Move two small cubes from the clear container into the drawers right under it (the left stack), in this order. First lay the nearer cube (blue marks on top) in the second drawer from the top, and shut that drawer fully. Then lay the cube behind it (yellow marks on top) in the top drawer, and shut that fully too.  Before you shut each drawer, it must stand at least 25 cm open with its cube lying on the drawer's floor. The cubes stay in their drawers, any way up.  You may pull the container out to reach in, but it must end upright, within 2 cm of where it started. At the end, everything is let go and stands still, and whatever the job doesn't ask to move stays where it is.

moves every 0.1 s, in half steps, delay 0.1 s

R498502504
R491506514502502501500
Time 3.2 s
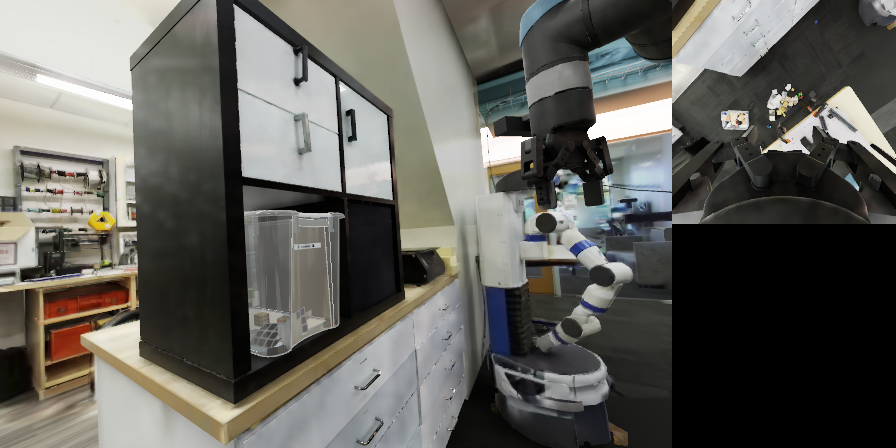C498 R591497355502600499597498523085

R481512531504506502500
R466520552505508504500
R451530574506512505500
R438540597510516507500
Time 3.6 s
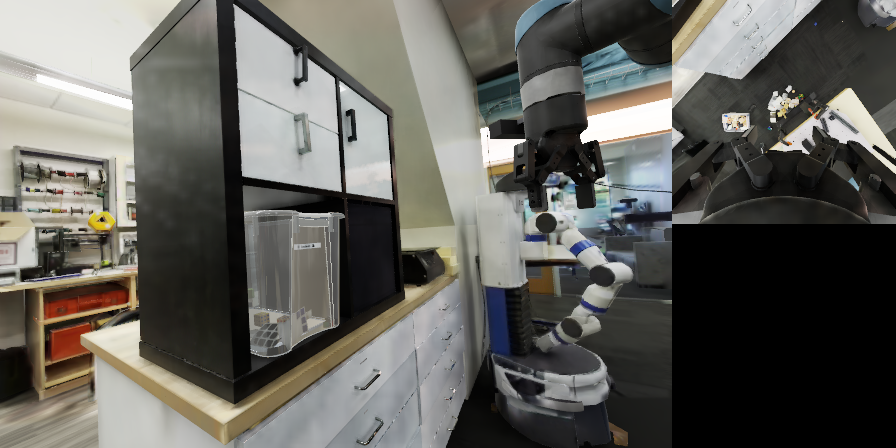C498 R589498358501600500598499522085

R424554616511520510500
R413566634513524511500
R403580646514526513500
R395596658515530516500
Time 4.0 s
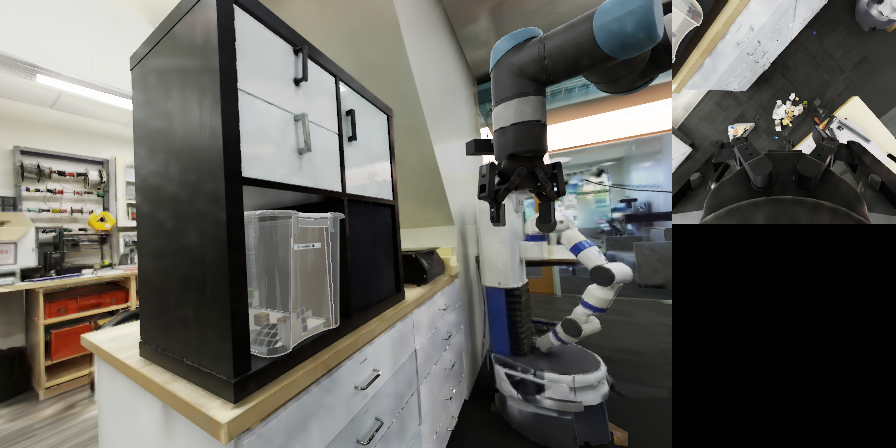C498 R581504371498600505599501514085

R389612666516532517500
R387628670517534519500
R386644671516536521500
R388658668517536524500
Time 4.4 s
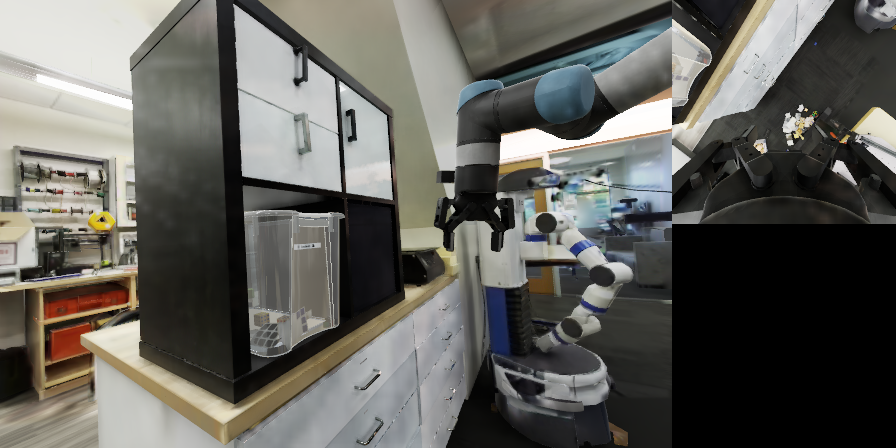C498 R568516391492599512600508501085

R390672662517536524500
R396684652516538526500
R403696642516538528500
R410704627516538528500
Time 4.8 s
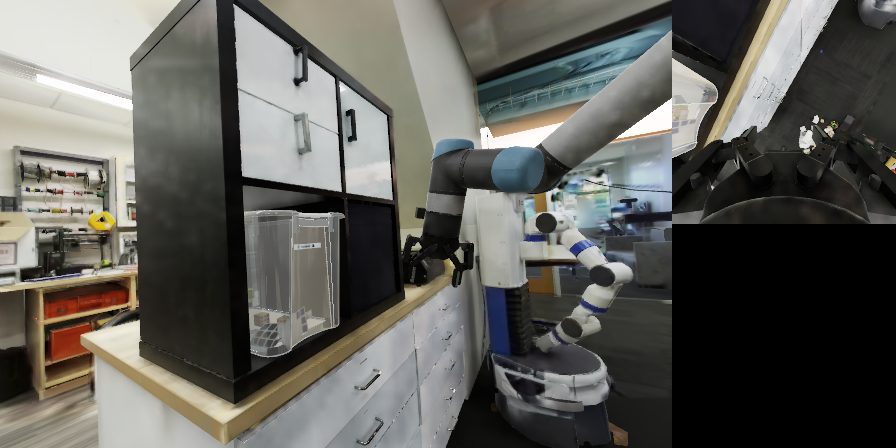C498 R555535411485596522597518487085

R420710610515538529500
R431714593515536529500
R441716576514536531500
R452714559512534530500
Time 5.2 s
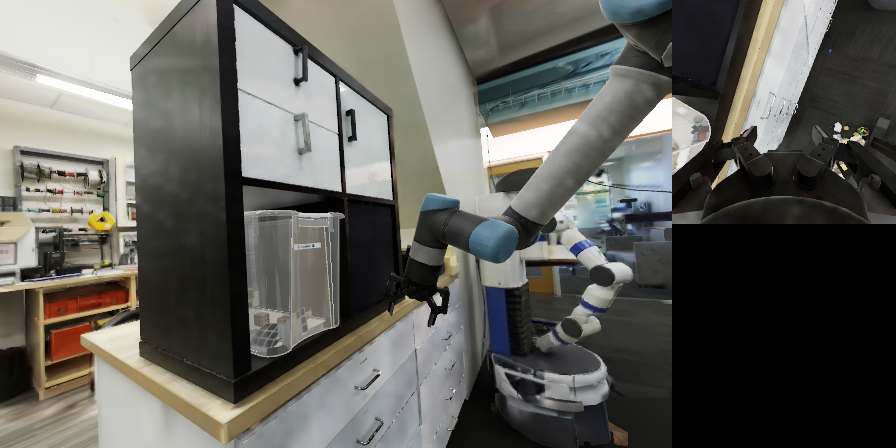C498 R544559426478592531591531474085

R462708542511534532500
R473700525509532531500
R482690509508530530500
R491678496508526529500
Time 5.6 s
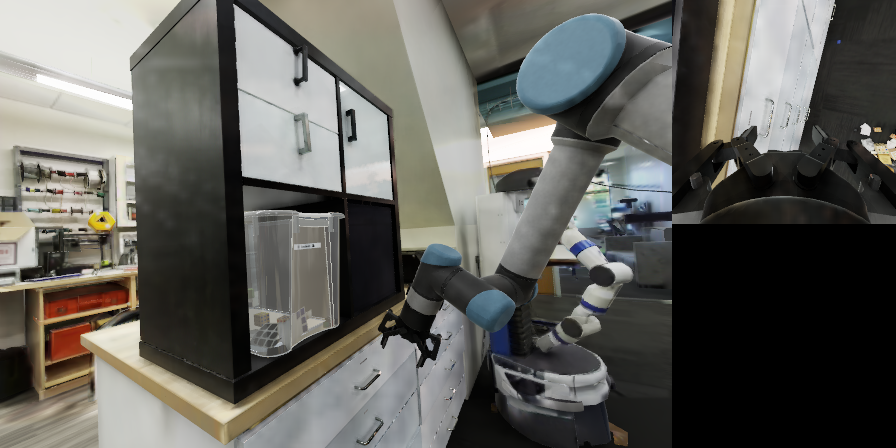C498 R539584433471587539582544463085

R498664486507524526500
R503650479506522525500
R508632475505520522500
R509614471504516520500
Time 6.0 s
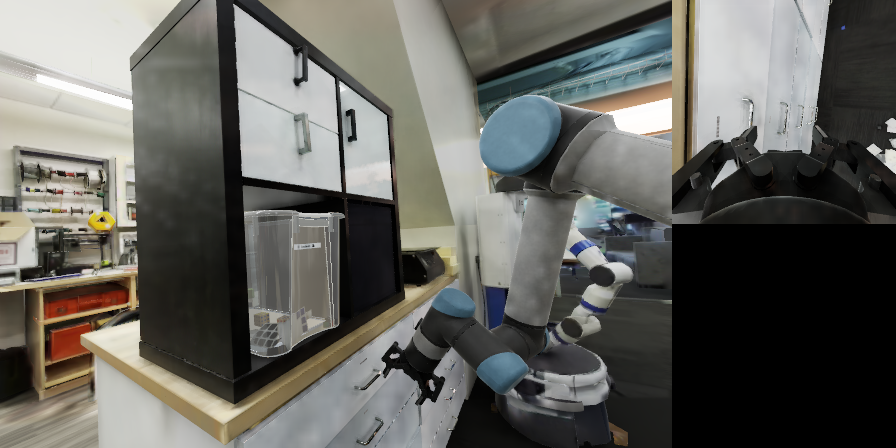C498 R539603432466582546572554457085

R511596472503514517500
R510576474503510512500
R509556478502508510500
R506536483499504506500
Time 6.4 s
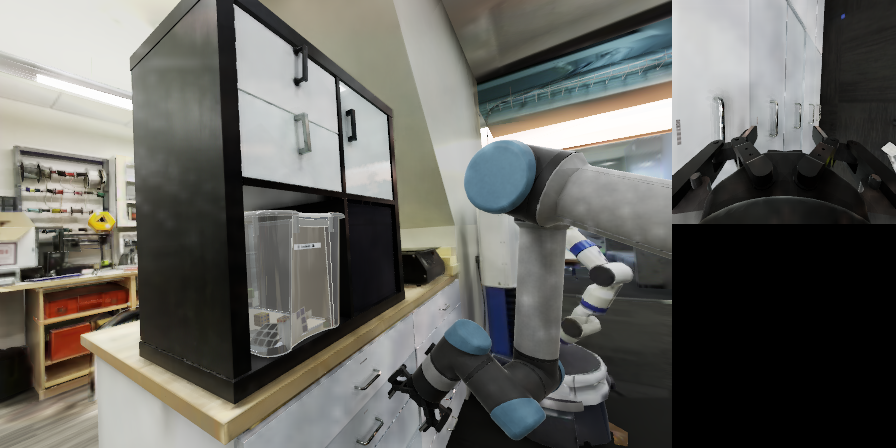C498 R540615430463578550565560454085

R503524488
R502514492
R501510494
R503508495
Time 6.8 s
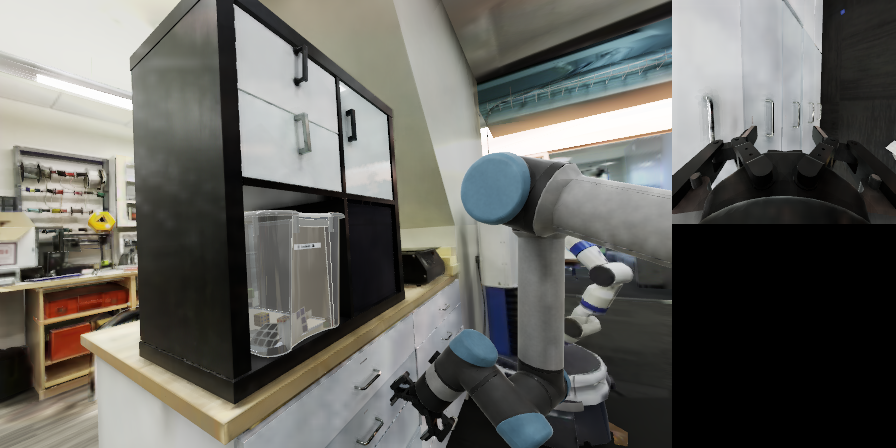C498 R540618428462577550563562453085

R502506496
R504506497
R504504497
R503504499
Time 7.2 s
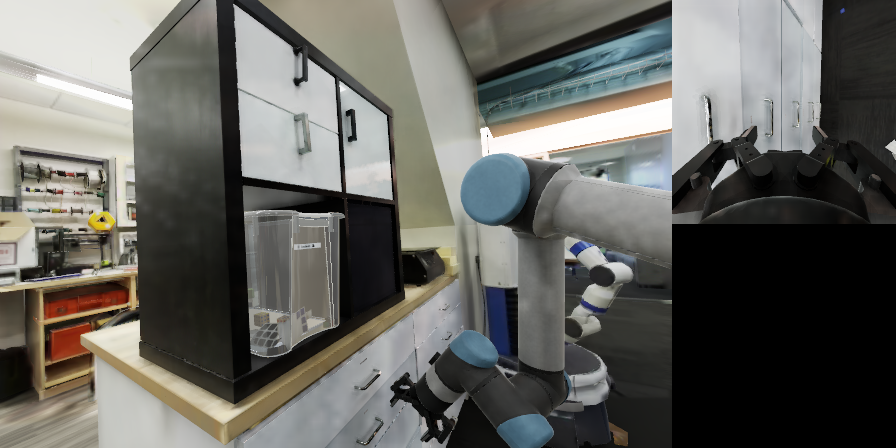C498 R540618428461578550563562453085

hold
hold
hold
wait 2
R492504507502500501460
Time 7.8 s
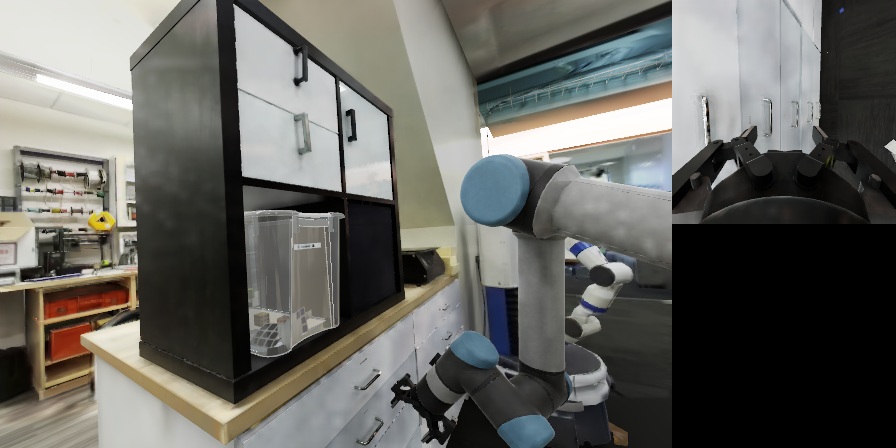C498 R540619428462578550563561452085

R483510512504500502460
R475516519505500504460
R473518520506500505490
R469520523505500507460
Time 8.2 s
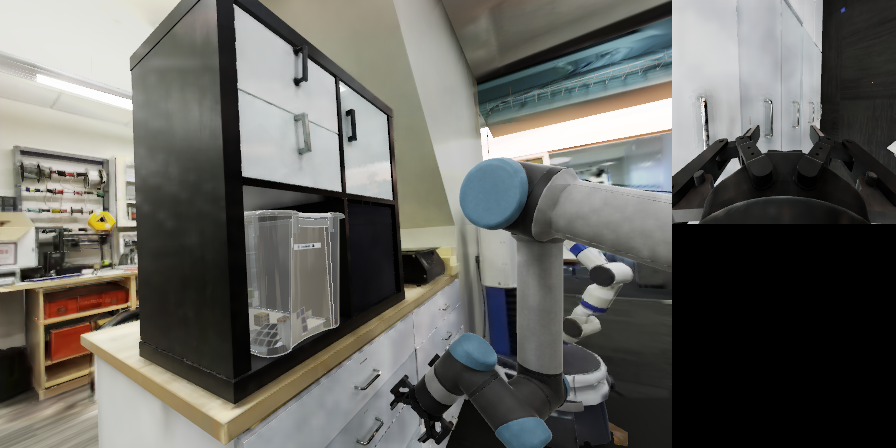C498 R539620429461577550563562453070

R466522524505500507460
R464522525505500507475
R463524526505500507477
R461524526505500507481
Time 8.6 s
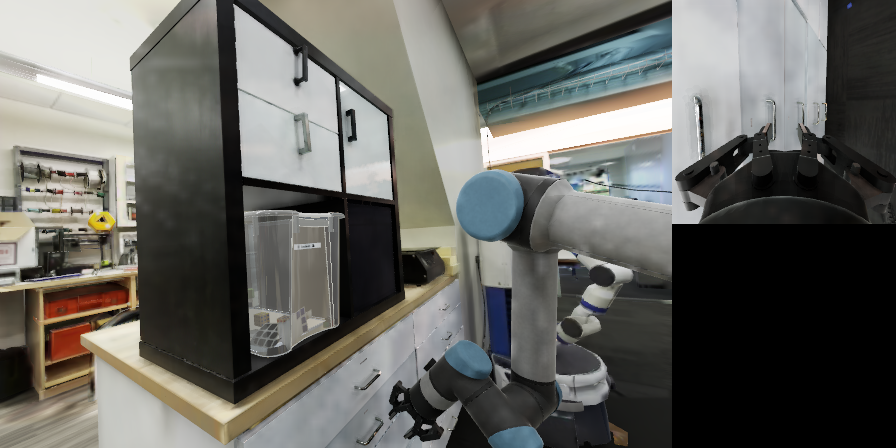C498 R536623432459575552561565454036

R461524526507500508492
R461524526507498508500
R466520519505498507500
R468518520505498507500
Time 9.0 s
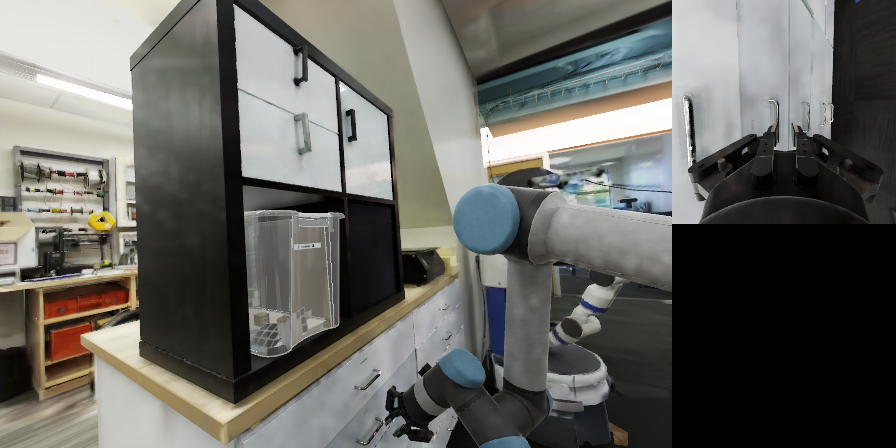C498 R532626435457573554559568456022

R468518520504500506500
R468520520504500506500
R467522522504500506500
R467524522505500504500
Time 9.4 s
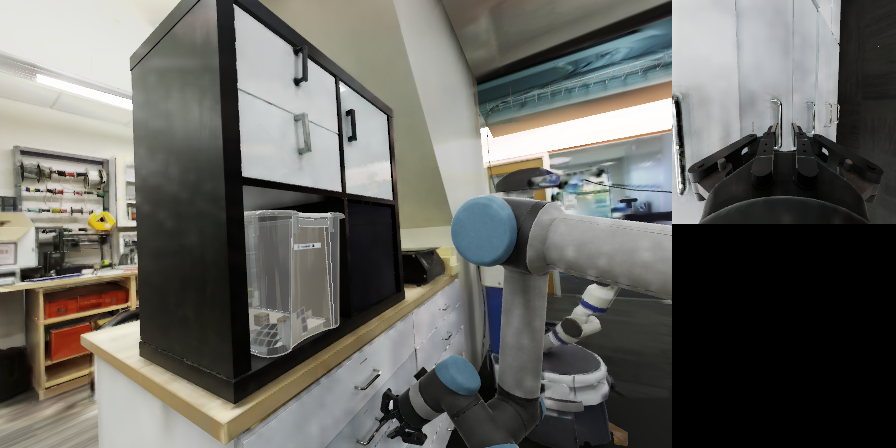C498 R529628438455570555557570457022

R469526523
R471526524
R471528524
R475524519
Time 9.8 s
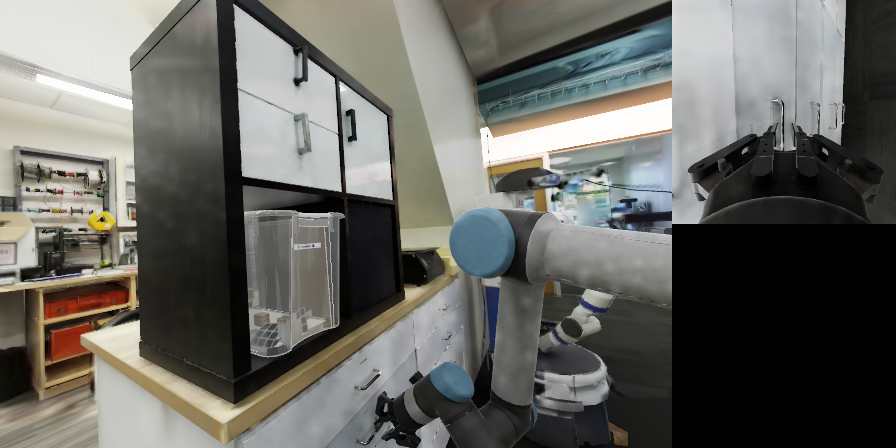C498 R525631441454569556556571458022

R479522516
R483516512
R488512507
R490508506500498500478
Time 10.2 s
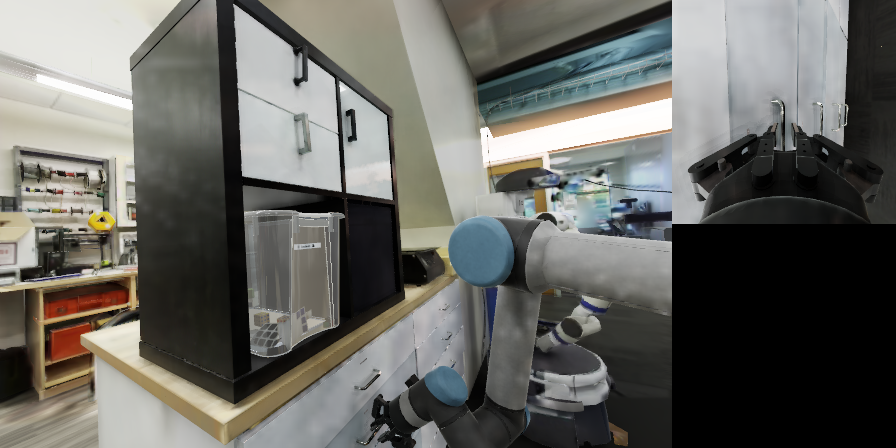C498 R523634443454569556556572458022

R491506505500498500478
R492504503500498500478
R495502502
R496502500500500500485
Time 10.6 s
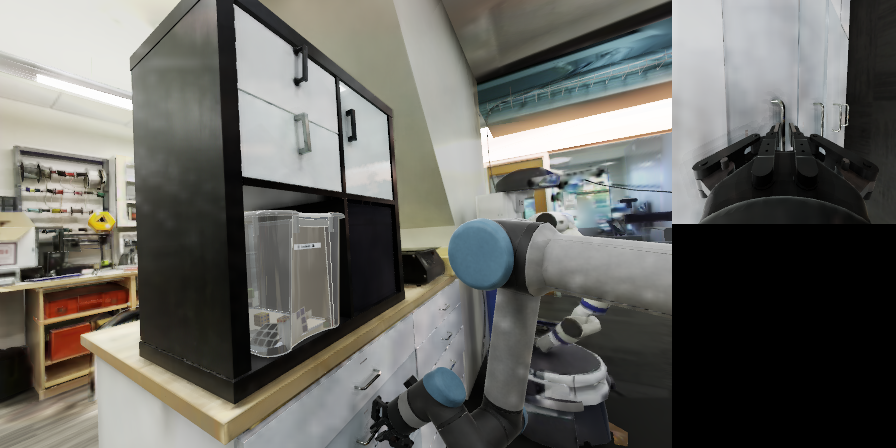C498 R522635444454569556556572458011

R497500496500500500493
R503500493500500500493
R508500488500500500493
R518500482496500498493
R525500476495500496493
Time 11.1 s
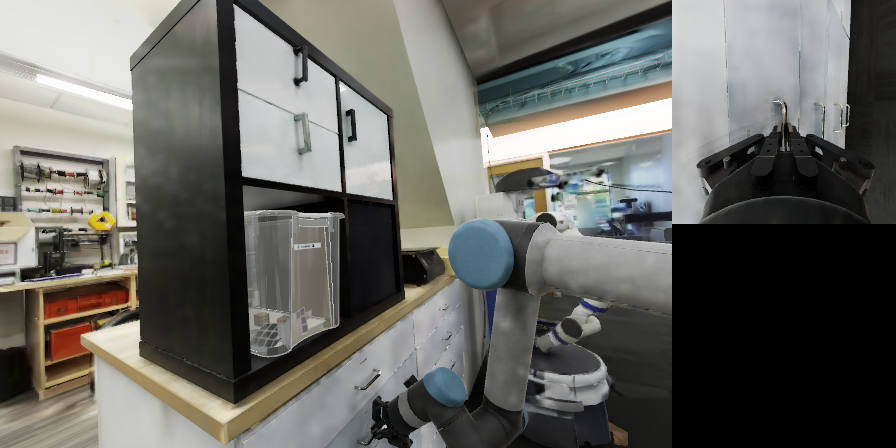C498 R523634444454568557556572459007

R532500471494500495493
R535500468495500493493
R538500467495498493493
R538500467495498493493
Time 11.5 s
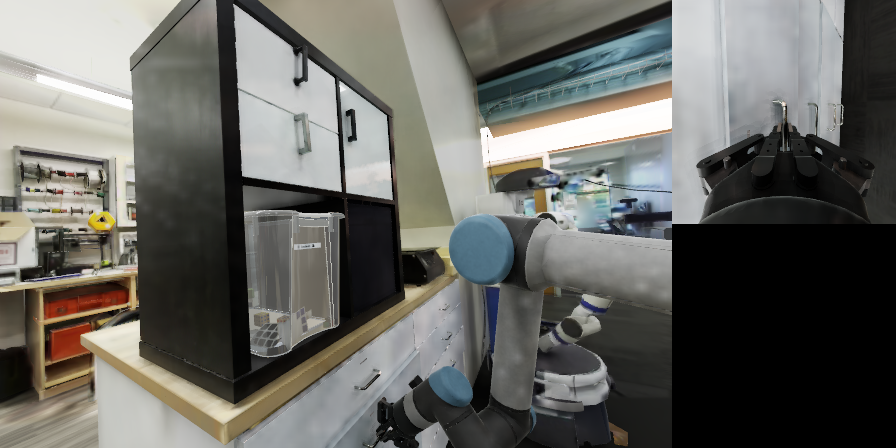C498 R526634441455570556557570457008

R538500467493498492493
R535500468493500492493
R537500469493500492493
R537500469493500492493
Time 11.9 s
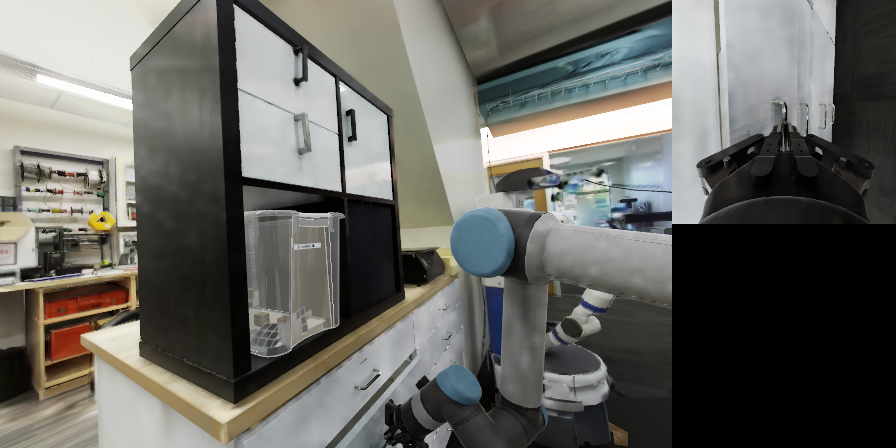C498 R531634438457572554559568456008

R538500467493500492493
R538500467494500490493
R541500466494500490493
R541500466494498490493
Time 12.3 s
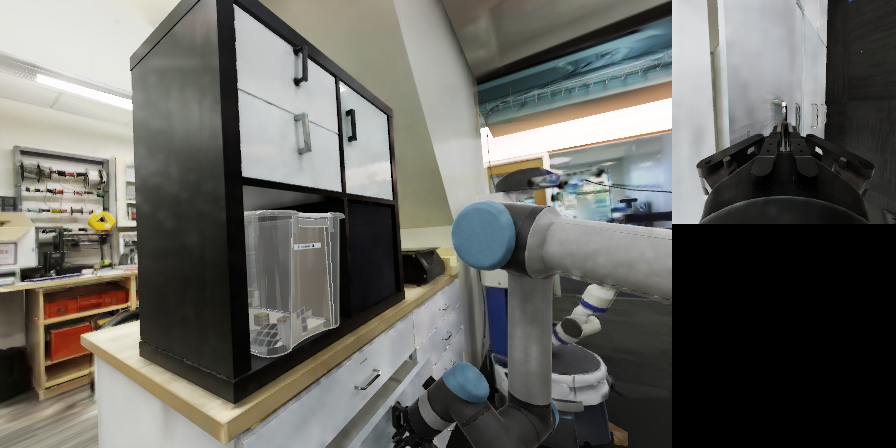C498 R536634434460575552561564454008

R541500466493498492493
R537500469495498493493
R537500469495500493493
R537500469495500493493
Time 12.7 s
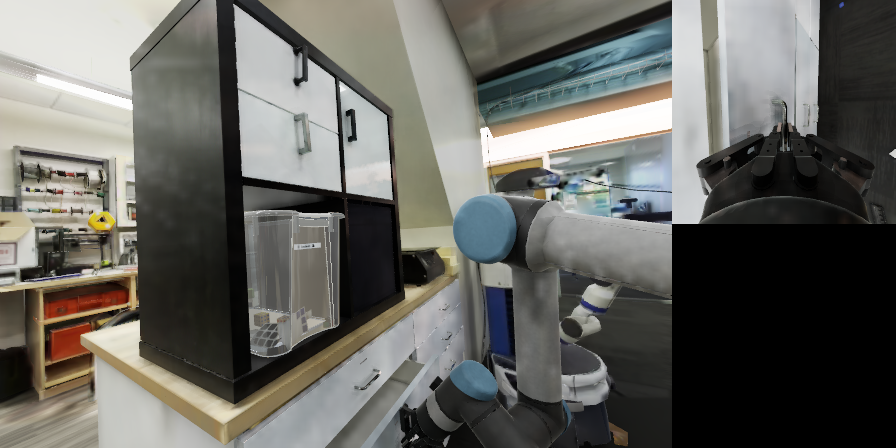C498 R541634430462578550563561453008

R538500467495500493493
R540500468493500492493
R540500468493500492493
R541500466493500492493
